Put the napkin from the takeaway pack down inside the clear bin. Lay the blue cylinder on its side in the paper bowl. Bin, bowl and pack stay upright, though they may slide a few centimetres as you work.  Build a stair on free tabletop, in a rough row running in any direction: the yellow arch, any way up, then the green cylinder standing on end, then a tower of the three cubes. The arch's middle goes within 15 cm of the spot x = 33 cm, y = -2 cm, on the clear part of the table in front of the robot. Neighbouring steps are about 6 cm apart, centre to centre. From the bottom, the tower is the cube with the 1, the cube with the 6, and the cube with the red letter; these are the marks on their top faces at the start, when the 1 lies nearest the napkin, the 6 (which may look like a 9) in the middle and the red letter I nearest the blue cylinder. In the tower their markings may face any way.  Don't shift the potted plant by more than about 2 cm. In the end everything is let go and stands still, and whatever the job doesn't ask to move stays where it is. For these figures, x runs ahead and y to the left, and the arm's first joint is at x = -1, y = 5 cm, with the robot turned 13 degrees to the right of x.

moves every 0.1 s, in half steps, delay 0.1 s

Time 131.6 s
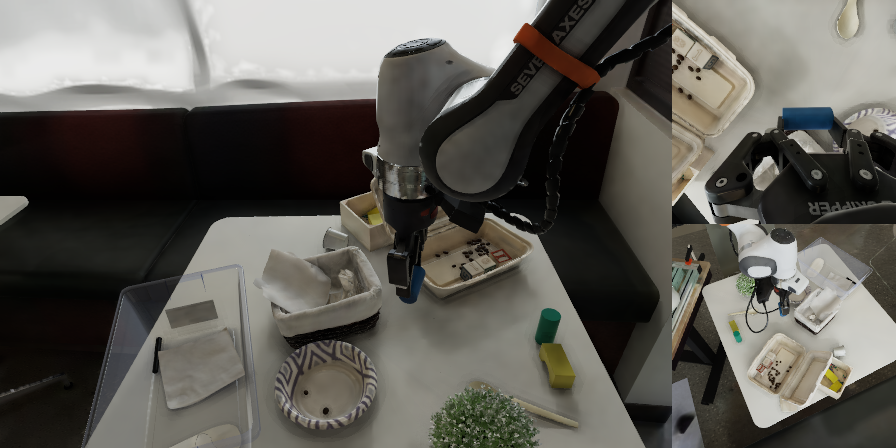C534 R519617377501600501458501409060e596475333

R439494459496524501490
R435500455496524501490
R434504453496526499490
R425508446494530499490
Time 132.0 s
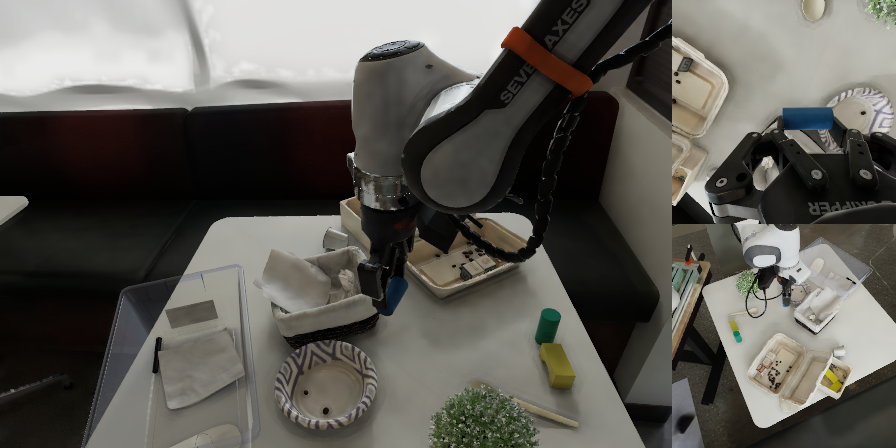C534 R511615370499600502448502415060e593475331

R439510459494522499490
R435522455493520497490
R435534455493518497490
R430542452493518497490
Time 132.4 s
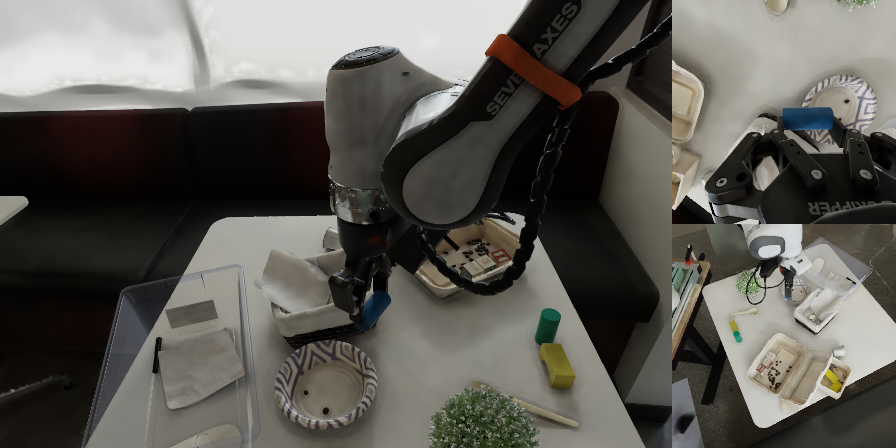C534 R502615362499600502438501422060e589477329

R439540461493512497490
R445542468495508497490
R452542479495506497490e450538501
R457540484497504496490
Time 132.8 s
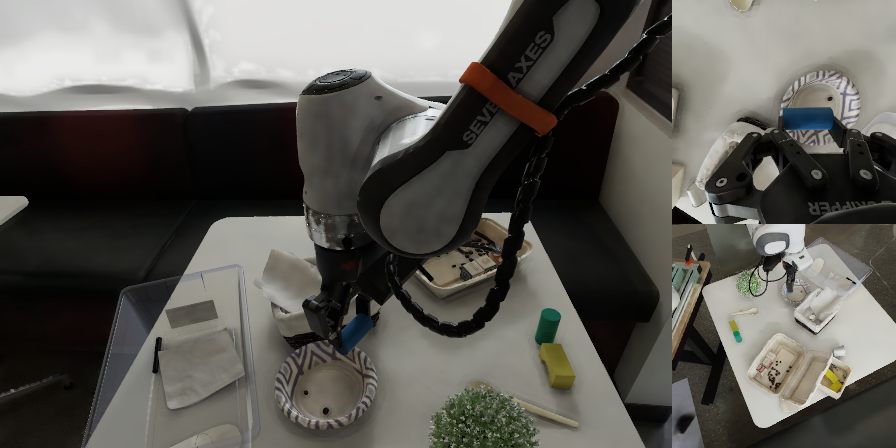C534 R496619356499600501434500425060e584480328

R461538484
R463534483
R465530485
R468528489
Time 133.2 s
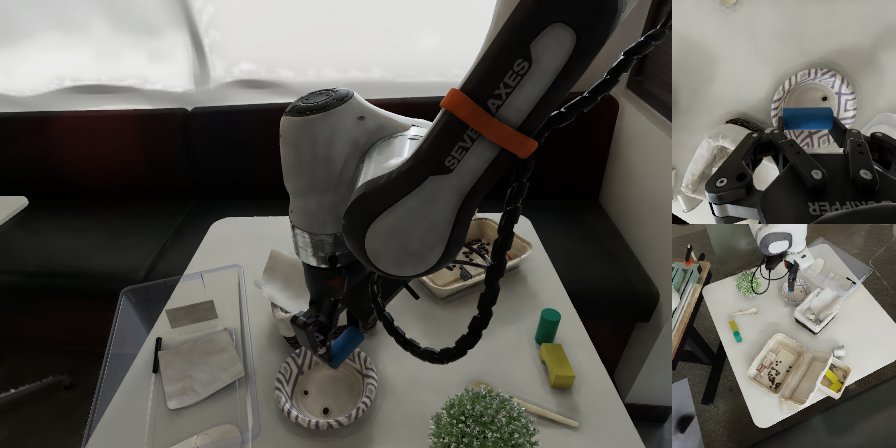C534 R492622353500600502434501425060e580482328

R470528490
R472528490
R472528490
R475524494
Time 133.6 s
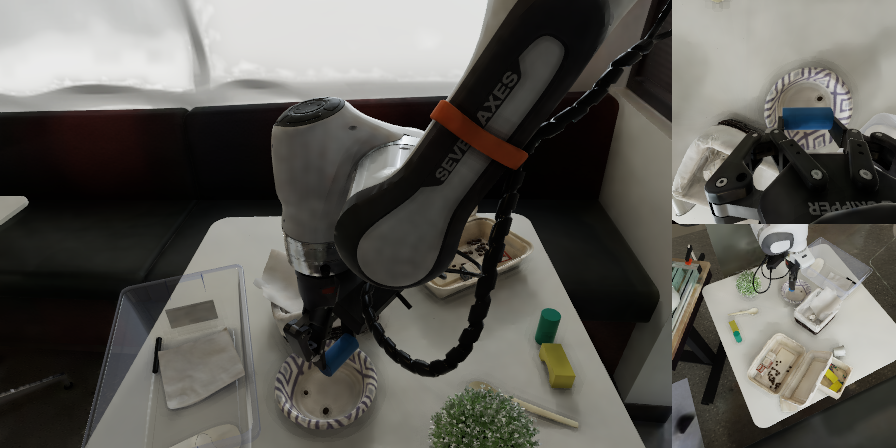C534 R491624351500600501434501425059e578484328

R477522497
R482518501
R484518500
R484516500
